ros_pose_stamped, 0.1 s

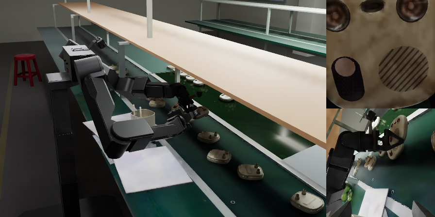R 409 -256 201, 55 82 -15, 34 -39 -86, 58. L 598 22 92, 41 -5 -91, -11 -99 0, 94. Camera -245 -1646 804, 35 87 -34, 93 -37 0
right_pose: {position: {x: 0.4087, y: -0.2557, z: 0.2006}, orientation: {x: -0.757, y: 0.028, z: -0.346, w: 0.553}}
right_gripper: {position: 0.0580}
left_pose: {position: {x: 0.5983, y: 0.0219, z: 0.0918}, orientation: {x: 0.976, y: -0.055, z: 0.212, w: 0.012}}
left_gripper: {position: 0.0944}

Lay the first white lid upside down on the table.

right_pose: {position: {x: 0.3963, y: -0.2177, z: 0.2089}, orientation: {x: -0.746, y: 0.028, z: -0.336, w: 0.575}}
right_gripper: {position: 0.0587}
left_pose: {position: {x: 0.5653, y: 0.0043, z: 0.1176}, orientation: {x: 0.966, y: -0.110, z: 0.233, w: 0.031}}
left_gripper: {position: 0.0872}
